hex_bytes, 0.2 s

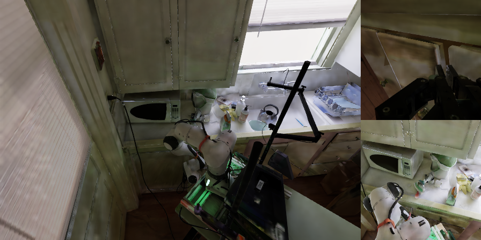R 150 1569 989, 17 71 68, 15 -70 70, 11. Camera 1197, 0 69 73, 100 0 0

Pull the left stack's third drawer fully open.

8008008007FE8017F9DE7
